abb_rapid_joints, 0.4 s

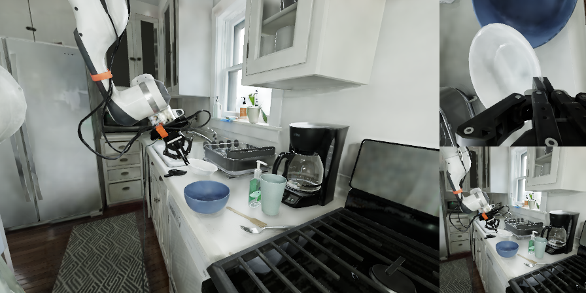R joints 39 12 -30 -135 -43 155 5, 563 49 143, 32 -33 -89, -62 63 -46, 5. Camera 16 -403 365, 85 47 -21, 49 -87 4
MoveAbsJ [39.4,12.4,-30.5,-134.7,-43.0,155.4,4.7], vmax, fine, tool0;
g_MoveTo 4.6;

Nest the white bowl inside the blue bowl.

MoveAbsJ [36.2,1.1,-34.8,-144.8,-51.1,156.7,2.6], vmax, fine, tool0;
g_MoveTo 0.0;
